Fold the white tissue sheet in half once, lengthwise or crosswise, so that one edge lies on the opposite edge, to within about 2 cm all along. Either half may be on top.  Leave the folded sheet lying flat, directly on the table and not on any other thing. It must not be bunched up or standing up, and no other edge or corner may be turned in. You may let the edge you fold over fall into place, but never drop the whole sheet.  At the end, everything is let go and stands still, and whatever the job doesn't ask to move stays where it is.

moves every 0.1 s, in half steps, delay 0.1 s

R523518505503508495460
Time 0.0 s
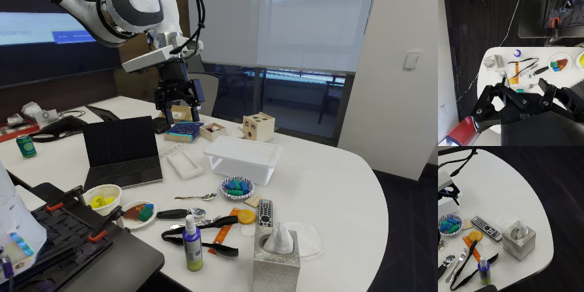C527 R474562394516595473415527545088e380451341

R547538508508516491460
R560548509510520488460
R575558509511524486460
R585562508510526485468
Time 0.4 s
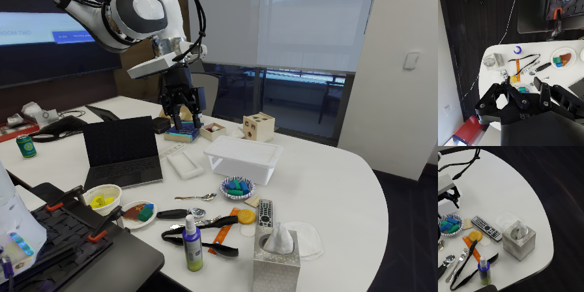C527 R478566395517596476419527551062e383451343

R592562511511528483478
R577550508507522485487
R579550510508524484500
R582552512510524485500
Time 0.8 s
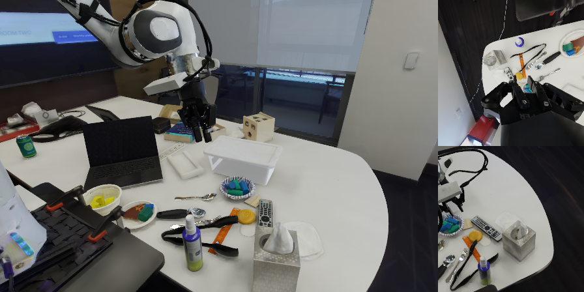C527 R488575397520596479427529562035e391453350

R590556511512526481500
R577548508510522485500
R580552508508524484500
R582554512508524484500
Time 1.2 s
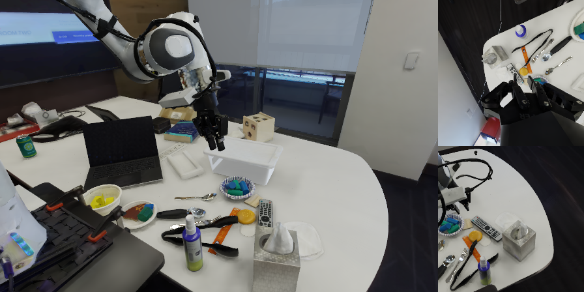C527 R497583398524595482436529571035e399455356

R589558513511526483500
R576548510509522486500
R580552508510522485500
R584554510509524482500
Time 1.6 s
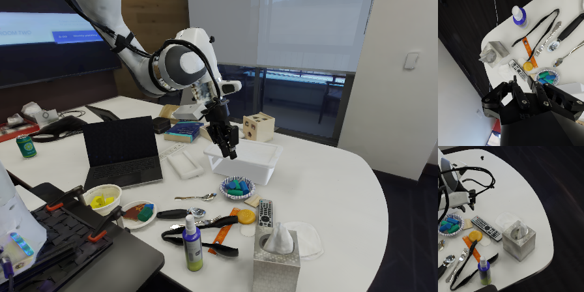C527 R507590400528595484447529580035e407460362

R592558511512526481500
R577550508508522484500
R578554511510522485500
R581556513510524485500
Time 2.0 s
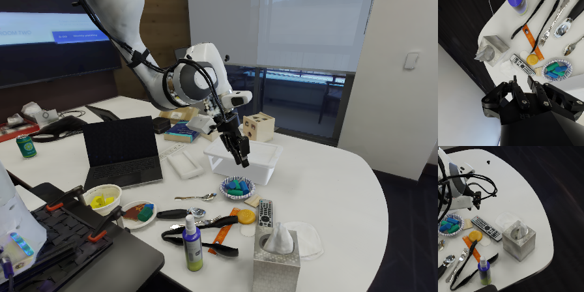C527 R516598401533593486458528587035e415465368

R589558516511526483500
R577550513508520484500
R579554514508520484500
R582556516511522483500
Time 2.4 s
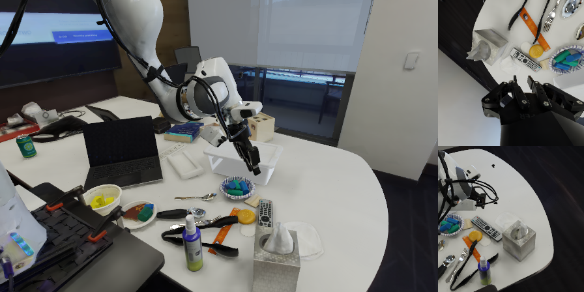C527 R526605403537592487470525592035e422473374

R588560518512526481500
R576550515510522485500
R578554516510522485500
R578558518512524484500
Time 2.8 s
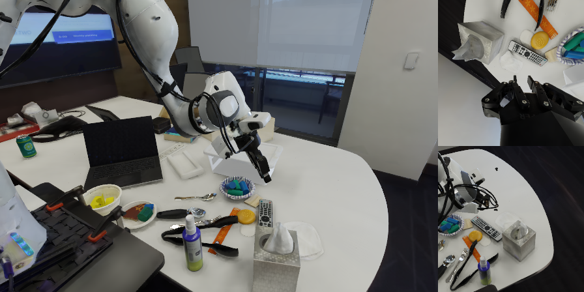C527 R536613404542590487481522596035e428482379

R585562518513526482500
R573554515510522485500
R574560514510522485500
R576564515511522483500
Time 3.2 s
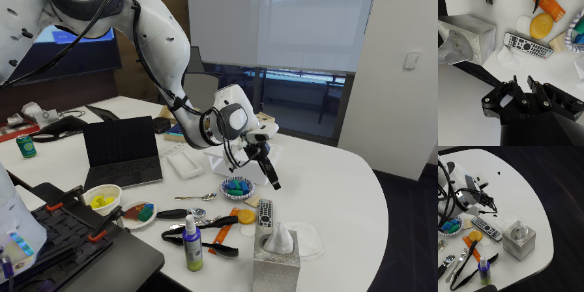C527 R545620405545588487493518598035e433492384

R581568513513524482500
R570558513510520485500
R569564510510520485500
R571570511511520483500
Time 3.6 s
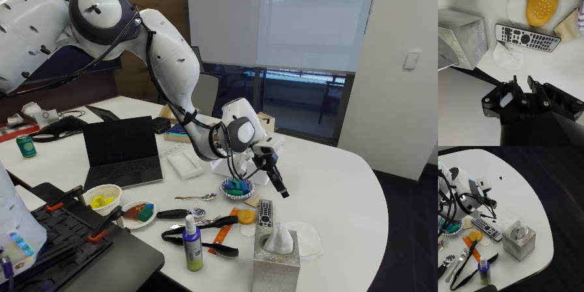C527 R553629406549586486505513599035e437504388

R575574509512522481500
R563566509510518485500
R558562508509516486500
R553554510509514486500
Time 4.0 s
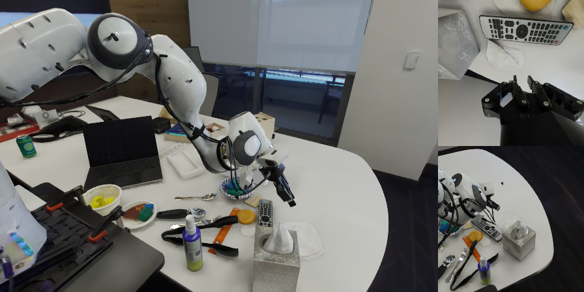C527 R560639406552584485515508598035e440516390

R550544508507512488500
R545538504506512490500
R538534503505510492500
R535528501506508494500
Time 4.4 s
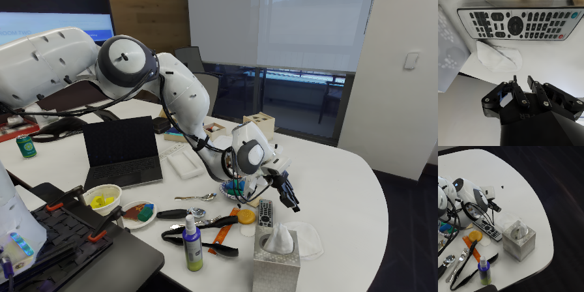C527 R565645407555582485520505598035e442526390

R529524499504508493500
R527522498503508495500
R524520496503508495500
R523520498502508497500
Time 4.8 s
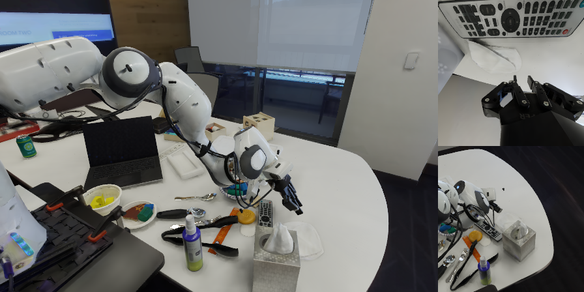C527 R568648408557581485523502597035e443532390

R519518496502508497500
R517512496501508498500
R513508494501506498500
R510504495
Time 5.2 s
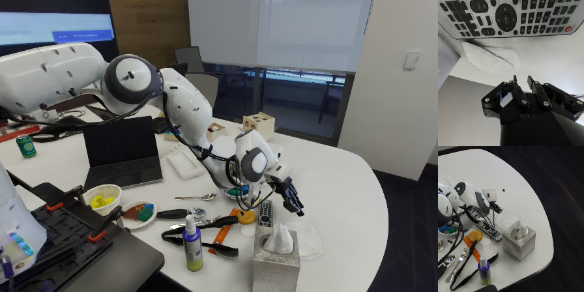C527 R569650408558580485524501597035e443535389

R509504494
R507504493
R506504494
R503504495
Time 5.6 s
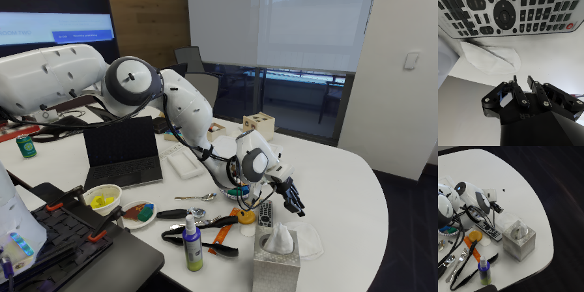C527 R570650408558580484525500597035e443536389

R501502498
hold
hold
hold
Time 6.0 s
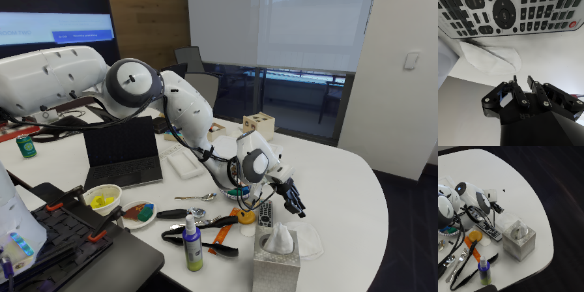C527 R571651407558580484526500596035e443537388

hold
R508514495
R514526490
R518532490
R517536492
R517534496
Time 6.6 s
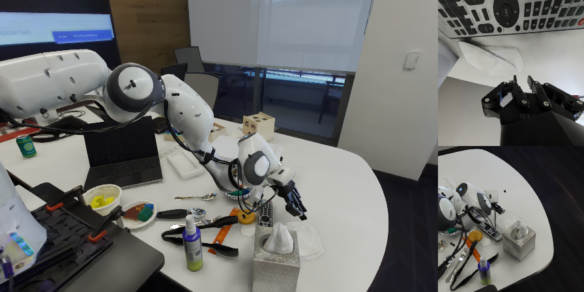C527 R572653406558580483527501596035e444540387

R513530501
R511526505
R508518505
R507518507
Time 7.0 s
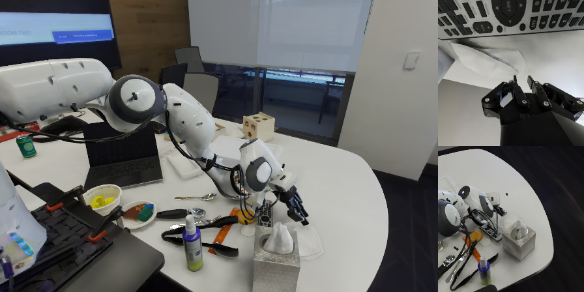C527 R574657405558580483527501596035e445545385

R506518506
R507520504
R504516505
R504512505
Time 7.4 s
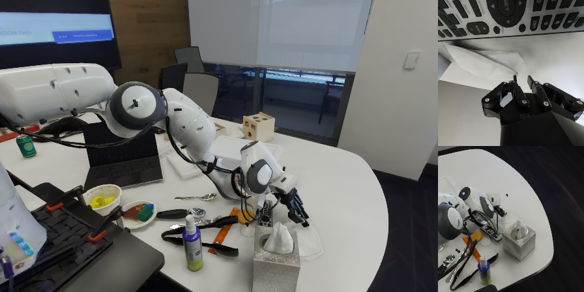C527 R574659405558579483527501596035e445548383

R502508504
R502504504
R500502504
R500502504
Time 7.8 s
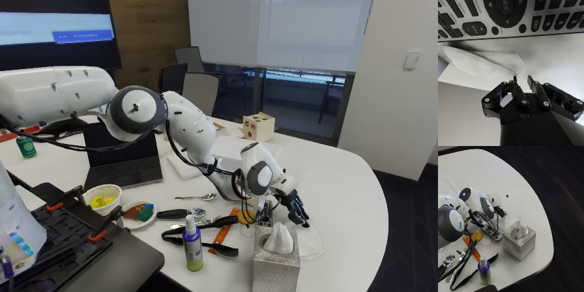C527 R575660405559579483527501596035e445550382

R498502503
hold
hold
hold
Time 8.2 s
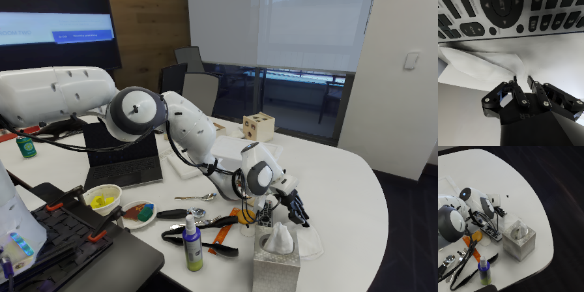C527 R575660405558580484527500596035e445550382

hold
hold
R498500499499500502465
R498500499499500502465
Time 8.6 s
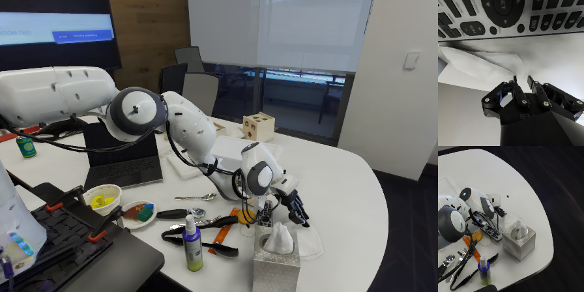C527 R575660405558580484526500596034e445550382

R498500499500500500468
R497502501502500501477
R496502500500500500486
R497502498500500500491
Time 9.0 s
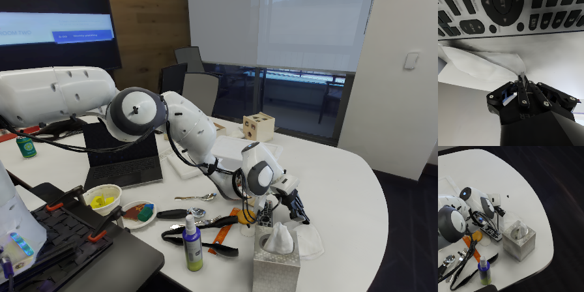C527 R575660405558580484526500597009e446550382

R498502499500500500491
R498502499500500500491
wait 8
R499488497501502503491
R500474496501506503491
R500454493501510506491
R504432490502512508491
R505414489502514508491
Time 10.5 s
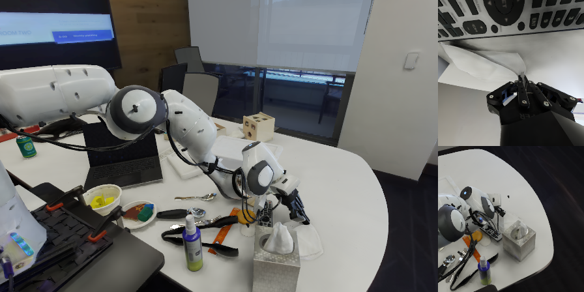C527 R575659404557581484528499596009e446548382

R505404489501516510491
R502402482501516510491
R498406477501516510491
R494412475501514510491
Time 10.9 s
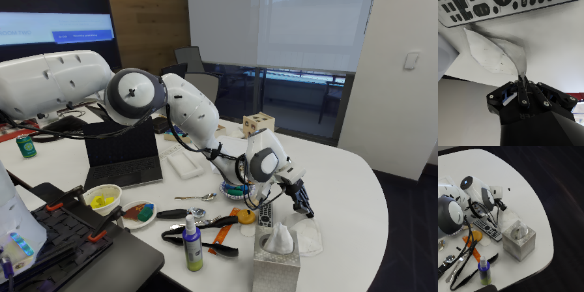C527 R576648403553582481535499594009e447539383

R493418474501514510491
R493440481500510507491
R494458487501506506491
R495472492
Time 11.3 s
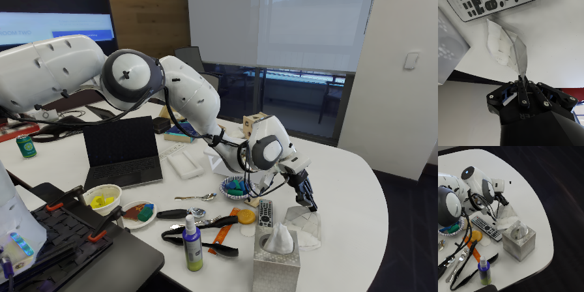C527 R576640400550584479540500592009e447531384

R497480493
R500480496
R503478495
R505478496
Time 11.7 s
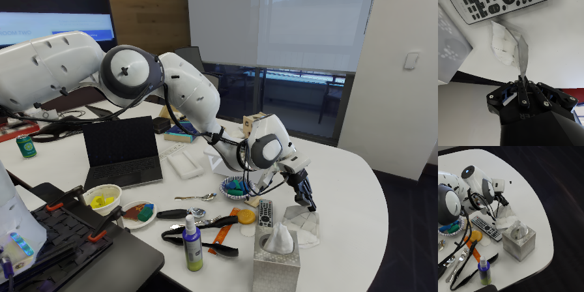C527 R575639400549585479540500592009e447529384

R502484497
R501490498
hold
hold
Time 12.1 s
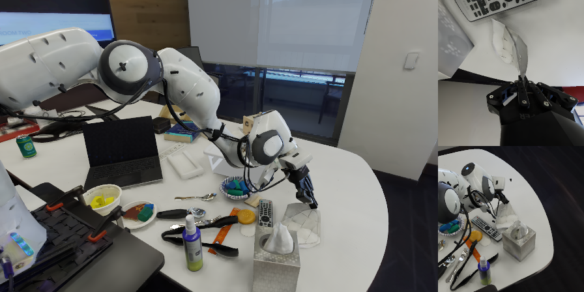C527 R575636399548585478541500591009e446527384

R501506498
R503504499
R503502499
R504502500
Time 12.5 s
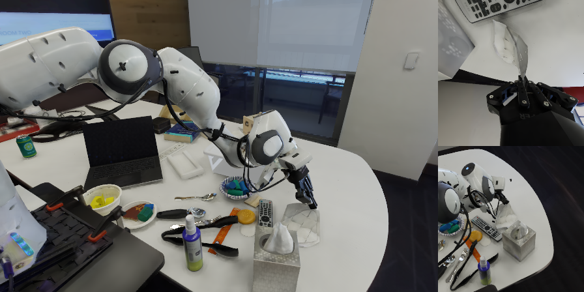C527 R575637399548585478541500591009e446526384

R504502500
R503502502
R503502502
R503502502
R498502492
R495504482
R486508465
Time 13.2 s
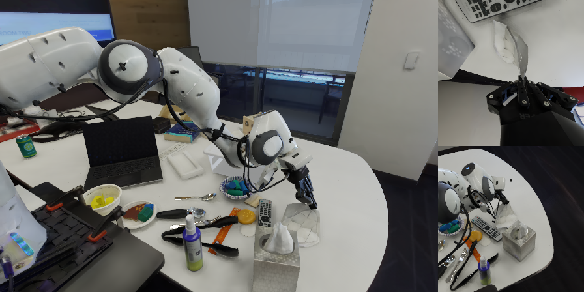C527 R575637399548585478541500591009e446526383

R480510452
R477512446498500499491
R475512442497502501491
R473516445
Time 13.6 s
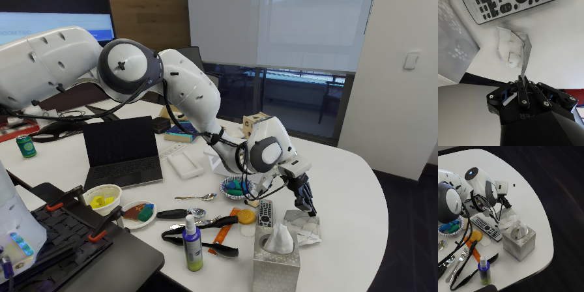C527 R573641393547586478542501591009e447526383

R475520449494502501491
R476524452493504503491
R480526457493504503491
R488518466494504501491
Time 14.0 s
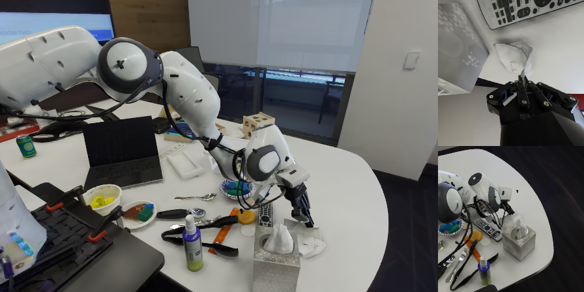C527 R569645386544587475544504590009e447526382

R492522471494504501491
R495524473494504501491
R496526476494504501491
R499522478496504500491
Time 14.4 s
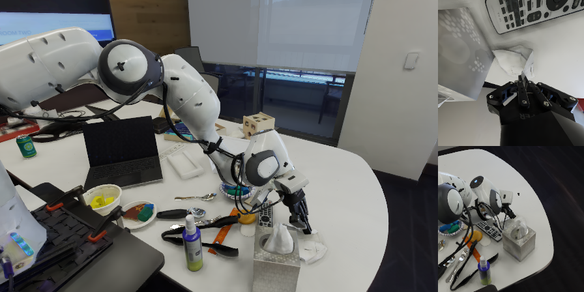C527 R567649383541587474545506589009e447527382

R503520483496504500491
R507518485494504498491
R507518488494504498491
R509518489497504498491
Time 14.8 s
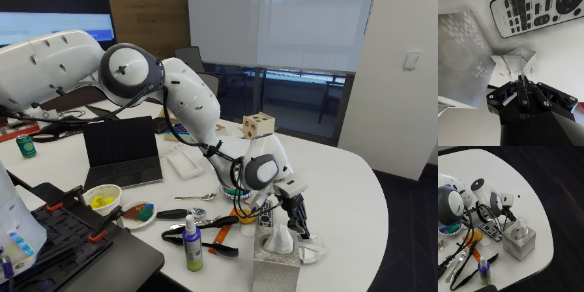C527 R565652381540587472545508589009e448528382

R510518488497506498491
R512512489498506496491
R513508491498506496491
R513504494498504496491
